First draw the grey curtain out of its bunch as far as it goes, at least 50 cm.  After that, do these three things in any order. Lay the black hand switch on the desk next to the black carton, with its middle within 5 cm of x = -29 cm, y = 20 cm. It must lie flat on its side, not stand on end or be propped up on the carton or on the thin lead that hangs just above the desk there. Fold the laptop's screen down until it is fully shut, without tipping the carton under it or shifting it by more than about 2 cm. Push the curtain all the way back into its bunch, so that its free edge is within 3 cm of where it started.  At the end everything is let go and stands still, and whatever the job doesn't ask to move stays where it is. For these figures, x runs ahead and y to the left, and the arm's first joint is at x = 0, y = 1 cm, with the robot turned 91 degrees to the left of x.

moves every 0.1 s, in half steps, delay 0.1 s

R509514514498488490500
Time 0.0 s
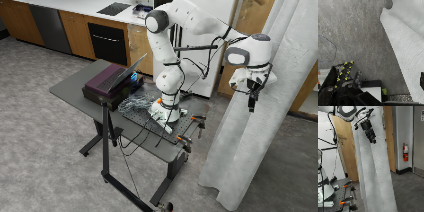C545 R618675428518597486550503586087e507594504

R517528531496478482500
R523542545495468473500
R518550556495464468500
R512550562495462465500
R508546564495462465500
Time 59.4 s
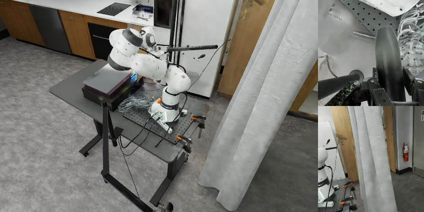C545 R495727564519592466403511477041e459624477

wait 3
R501508501
R499512501
R497516503
R494522503501502501490
R490526504
R489526506
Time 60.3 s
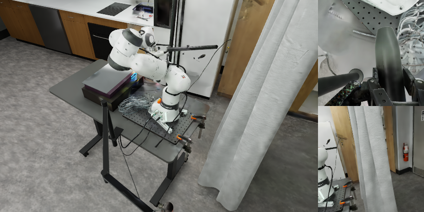C545 R494728564520592466404512477041e459624477

R486528509
R483530509502502507490
R482530510502502507490
R480530512502502507490
R476528513503500508490
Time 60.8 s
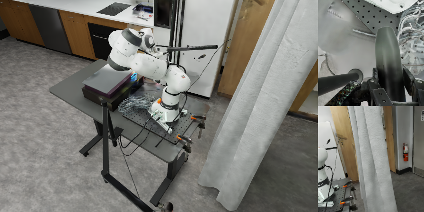C545 R494730564520592466404513477041e458625478

R476526513503500508490
R475524514502500510490
R473524516502500510490
R475524517502500510490
R473524519500500511490
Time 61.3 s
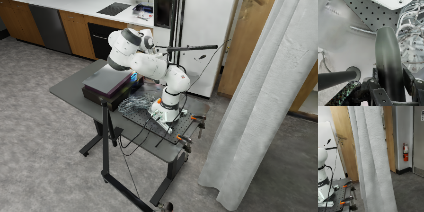C545 R493732565520592466404512476041e457625479

R473522519500498511490
R472522517500498511490
R471522519500498511490
R471522519500496511490
R472522517500496511490
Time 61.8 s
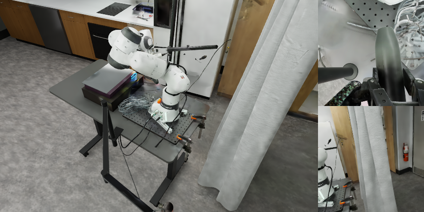C545 R490734568519592466404511475041e457625482

R472522517500496511490
R471522519500496511490
R473520519502496513490
R472520520502496513490
R472520520500496514490
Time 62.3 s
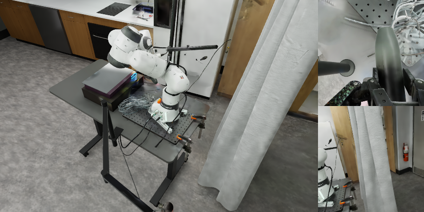C545 R488735569518592466404510474041e457625484

R472520517499496513490
R475518514500498511490
R478516512500498511490
R480514509502498510490
R480514506502498510490
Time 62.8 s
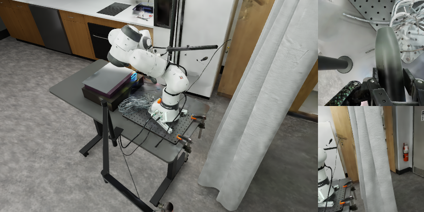C545 R487736571518592466404508473041e456625487

R480514506502498510490
R480514506502498510490
R486510506500498508490
R492506503500500506490
R496502501
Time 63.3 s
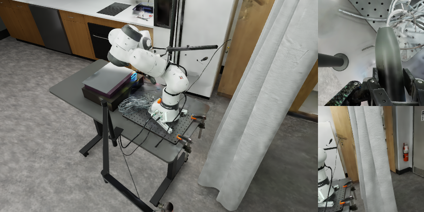C545 R485738572515593466404505472041e457624487

R499500501
R499500501
hold
hold
hold
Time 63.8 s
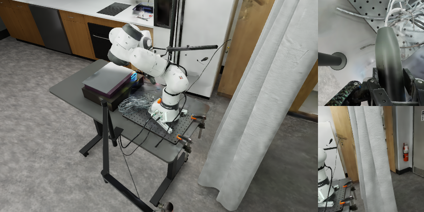C545 R485738572513593466404504473041e457624489

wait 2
R502516516496492507490
R502532533489484514490
R502546547485480521490
R502550555481480526490
R499552552483482526490
R495552545486484523490
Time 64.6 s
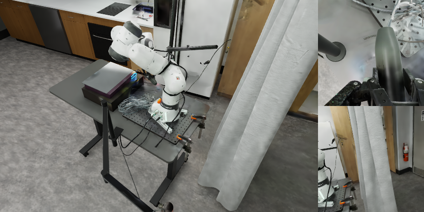C545 R486745578510591461407494463041e456625501

R492552531490488516490
R492554523493488513490
R493550513496490507490
R497548506499492504490
R503542497
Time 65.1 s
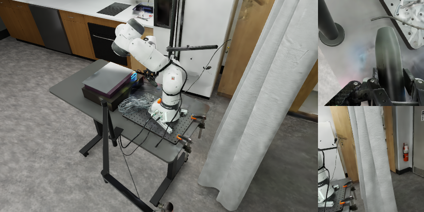C545 R486755583503590456411482458041e457628517

R504538490
R507534487
R508532486
R510526487
R510522487
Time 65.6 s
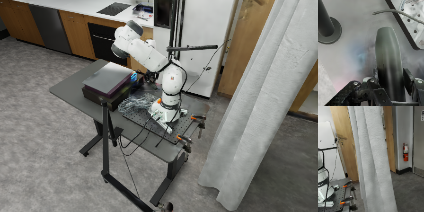C545 R485762581503589455412481457041e456631519

R510520490
R508516491
R508516494
R508518494
R508514494
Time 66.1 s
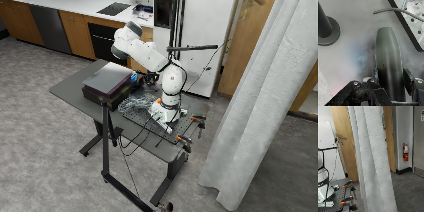C545 R486765580503589455412481457041e455633519

R508510494
R507506496
R506502497
R506502497e500498500
R506502497
R506502497
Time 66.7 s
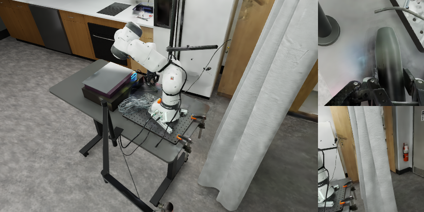C545 R486767579503589455412481456041e455633519

R506502497
R503502497
hold
hold
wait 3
R500500497499500499526
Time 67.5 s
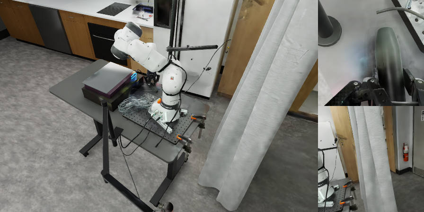C545 R487767579504590456412482456041e455633519

R500500497499500499526
R500500497499500499526
R499498499499500499519
R496496501500500500510
R497494503
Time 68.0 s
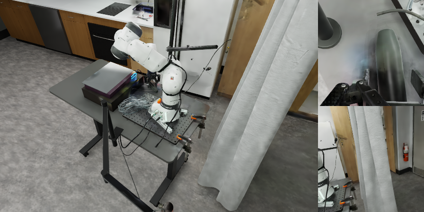C545 R487768579504590456412482456066e454633519

R497494503
R497494503
R497494503
R497494503
R497494503
R497496503
R499496501
R499472513
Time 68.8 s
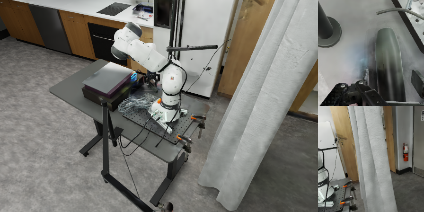C545 R487767579504590456412483456067e455633519

R499448524
R495418537497502500506
R489400540496502501506
R486382548496502504520
R487372551496502504514
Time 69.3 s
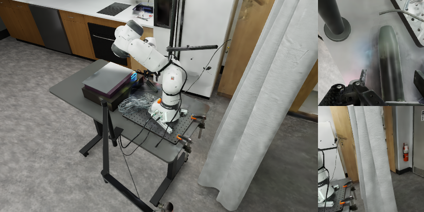C545 R487756586506590457412484456074e457630518

R489408534494502503512
R490446516
R494482497
R498500490494498500500
R501504490
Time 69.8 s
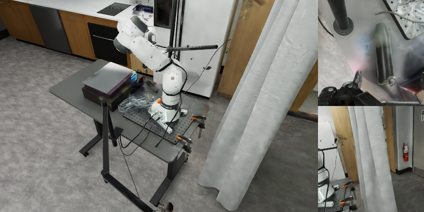C545 R485742592503590457412482457087e461624518

R501504493
R503504497
R503504500
R503504503
R504502504
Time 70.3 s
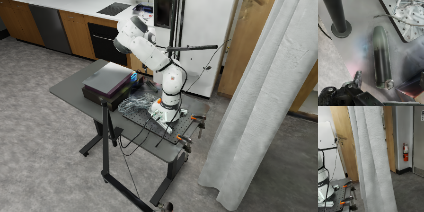C545 R485742591503590456412482457087e461624518

R504502504
R501502504
R501500504
hold
hold
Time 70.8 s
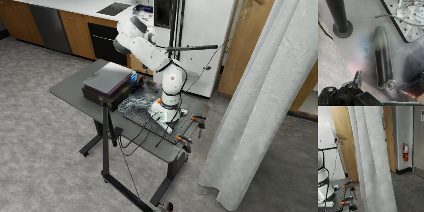C545 R486742591504590456412482456087e461624518

hold
hold
hold
hold
hold
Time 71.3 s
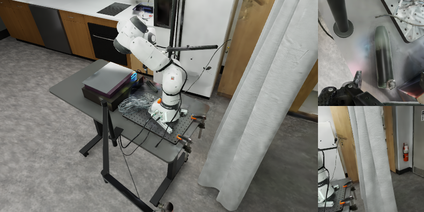C545 R486742591504590456412482456087e461625518

hold
hold
hold
hold
hold
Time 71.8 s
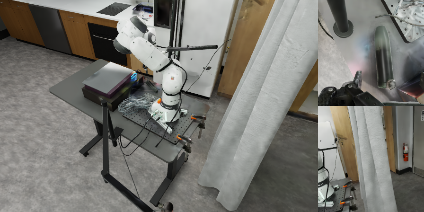C545 R486742591504590456412482456087e461625518

hold
hold
hold
